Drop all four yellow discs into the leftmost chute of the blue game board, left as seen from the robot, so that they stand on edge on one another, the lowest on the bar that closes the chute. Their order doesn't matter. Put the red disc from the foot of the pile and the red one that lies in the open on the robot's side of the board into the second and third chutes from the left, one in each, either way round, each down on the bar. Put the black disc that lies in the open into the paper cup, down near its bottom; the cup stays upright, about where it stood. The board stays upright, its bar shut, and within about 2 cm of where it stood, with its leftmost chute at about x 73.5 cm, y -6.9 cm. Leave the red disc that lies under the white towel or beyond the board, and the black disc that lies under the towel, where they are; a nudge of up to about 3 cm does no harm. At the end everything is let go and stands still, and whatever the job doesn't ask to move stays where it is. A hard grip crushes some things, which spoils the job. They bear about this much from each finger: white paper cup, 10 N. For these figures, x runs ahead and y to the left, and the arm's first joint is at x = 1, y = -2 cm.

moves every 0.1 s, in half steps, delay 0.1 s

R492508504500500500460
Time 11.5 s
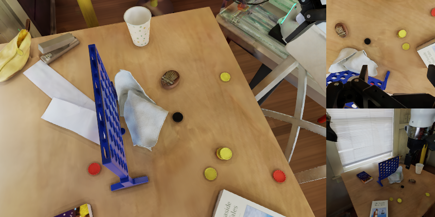C564 R549556296481598510551519416089e624467390

R484518509500500500460
R471538519498502498461
R459554528498504498470
R451570536496508496479
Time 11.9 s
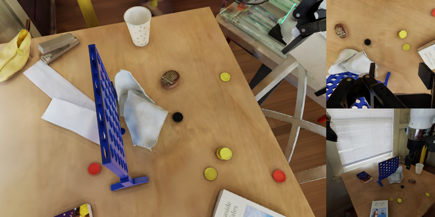C564 R547558297481598510550518415063e623467390

R449578538496508496488
R451580540496508494500
R453582538496508494500
R453582536494508494500
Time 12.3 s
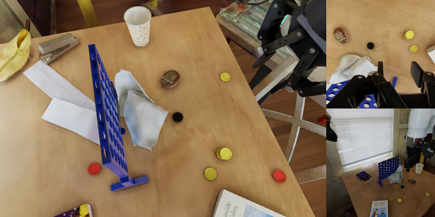C564 R541570303485598509546515412047e620467388

R455584534494508494500
R467560525496506494500
R469562523496506494500
R465564521494506494500
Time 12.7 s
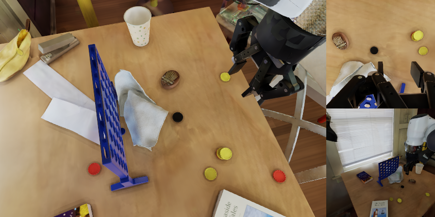C564 R535581308488599508541512410047e615467385

R461576523492508494500
R469560521494506494500
R467564519494508494500
R465568517494508494500
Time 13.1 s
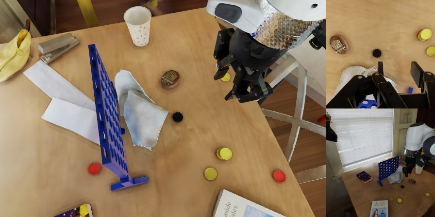C564 R531591311491599507537510408047e609468382

R459578518494510492500
R467562515494506494500
R464566513494508492500
R460568509494508492500
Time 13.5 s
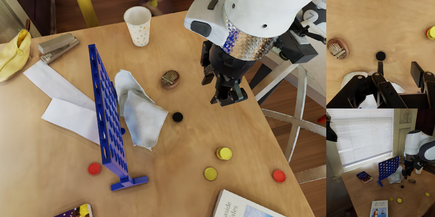C564 R526601314493600505533507406047e601469378

R454576510492510492500
R460558505494506494500
R454564504494506494500
R450568502494508494500
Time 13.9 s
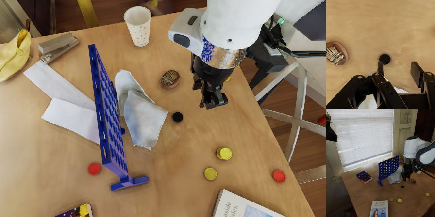C564 R522611316497600503529504404047e593472374

R446574500494508494500
R454562500494506494500
R458560498496504496500
R464552495
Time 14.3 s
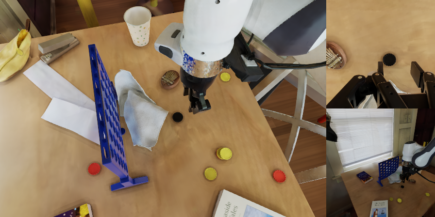C564 R517620318499600502525502403047e585476371

R466548495
R468542497
R470536499
R474526499
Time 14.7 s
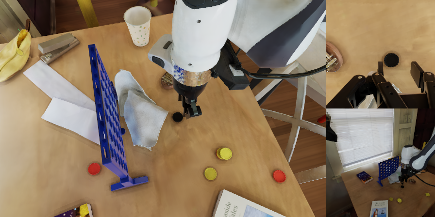C564 R514627317500600501524501403047e579479368

R478522499
R480518499
R482518501
R484520501
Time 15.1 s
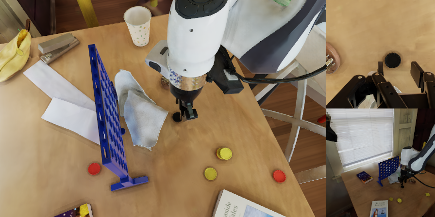C564 R512631317500600501524501403047e576482366

R484520501
R484516501
R484510501
R484504503
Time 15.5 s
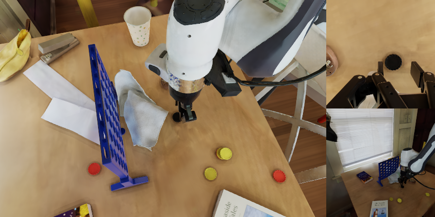C564 R512633317500600500523500403047e574483365

R486500503
R486500503
R488500502
R492500500
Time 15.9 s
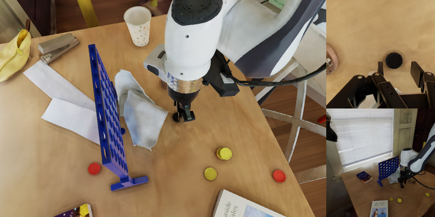C564 R511633317500600500524500403047e574483365

R496502500
hold
hold
hold
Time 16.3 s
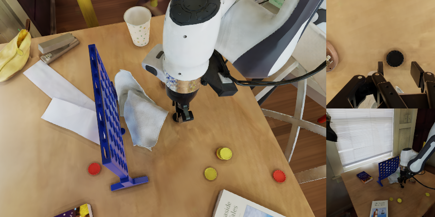C564 R510634317500600500525500403047e573484365

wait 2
R500508498
R500518496
R500528496
R500532496
R500530496
R500522496
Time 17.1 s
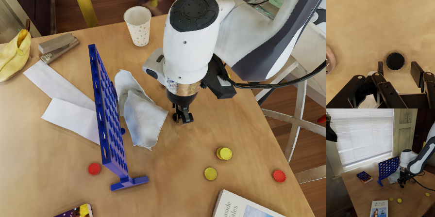C564 R510637317500600500525500403047e572485364

R500518496
R500516496
R500514498
R500514498
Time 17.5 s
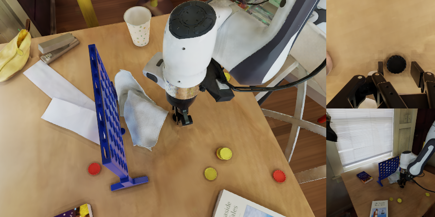C564 R510640317500600500526500403047e570487363

R500514498
R500510496
R500506496
R502502496
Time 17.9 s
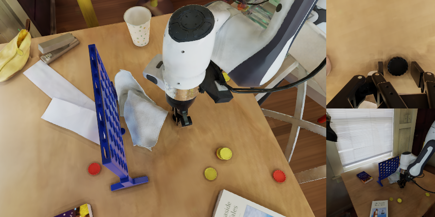C564 R510642317500600500526500403047e569488362

hold
hold
hold
hold
hold
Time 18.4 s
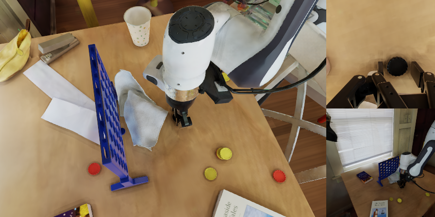C564 R510642317500600500526500403047e569488362

hold
hold
hold
hold
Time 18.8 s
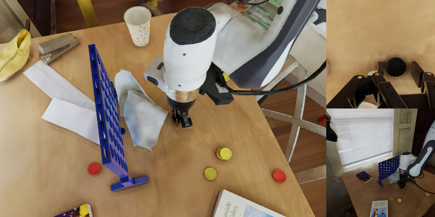C564 R510642316500600500525500403047e569488362

hold
hold
R500500500500500498460
R500500500500500498460
R500500500500500498460
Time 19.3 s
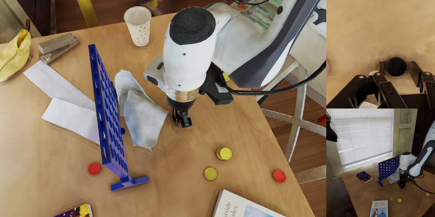C564 R510642316500600500525500403039e569488362

R500500500500500498466
R500500502500500498470
R500500502500500498470
R502488502500500498470
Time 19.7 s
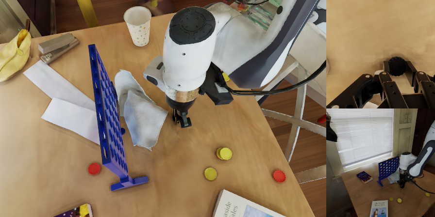C564 R510642316499600500524500403030e569488362

R502476502
R504450500
R506426500
R505398524
R506380550
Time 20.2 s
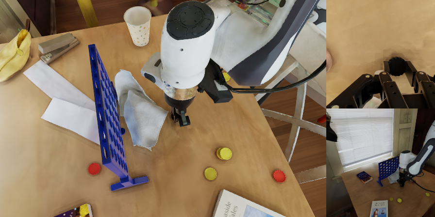C564 R509637316499600501524501403030e571486364

R505390576
R507408592
R512426598
R510440596
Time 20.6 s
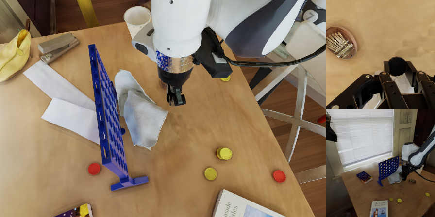C564 R505623325499600501523501403030e578479371

R506448594
R502452594
R496456594
R492458594
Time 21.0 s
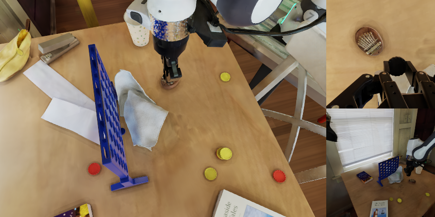C564 R503617339500600501523501403030e583475377

R489460592
R485464593
R483466591
R481470589
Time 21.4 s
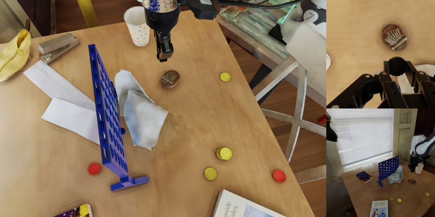C564 R498612353500600501523501403030e586473381

R475472585
R469474583
R465474581
R459480582
